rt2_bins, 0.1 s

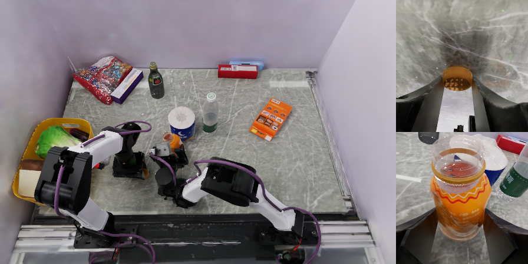R 308 86 70, 100 -4 1, -4 -96 29, 60. L 224 207 22, -3 1 -100, 100 -1 -3, 39. Camera -185 19 961, 53 -2 -85, -2 -100 2

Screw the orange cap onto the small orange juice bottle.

0 128 128 128 128 128 128 196 139 127 143 123 127 130 255
